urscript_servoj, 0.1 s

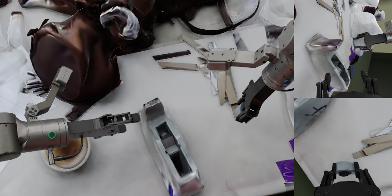R joints 97 46 -130 -93 67 41 34, 371 -189 82, -11 25 -96, 90 -39 -21, 38. L joints -27 57 52 -93 -121 50 -6, 365 78 131, 11 -90 -43, -4 -43 90, 68. Camera 123 75 883, 36 -6 -93, -16 -99 0
servoj([1.6868, 0.8072, -2.2632, -1.6202, 1.1611, 0.7105, 0.6000]) # right
rq_move(122) # right
servoj([-0.4649, 0.9896, 0.9023, -1.6284, -2.1096, 0.8678, -0.1129]) # left
rq_move(16) # left

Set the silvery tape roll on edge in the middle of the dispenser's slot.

servoj([1.6555, 0.8568, -2.2527, -1.6230, 1.1383, 0.5434, 0.6634]) # right
rq_move(255) # right
rq_move(18) # left
